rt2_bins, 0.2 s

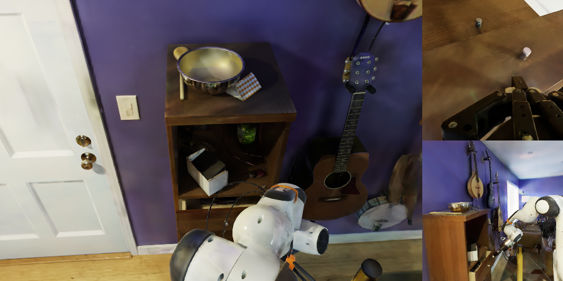R 504 -120 192, 60 56 -57, -26 81 52, 0. Camera -188 0 1212, 73 -2 -69, -1 -100 1

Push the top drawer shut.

0 136 129 128 125 125 129 255
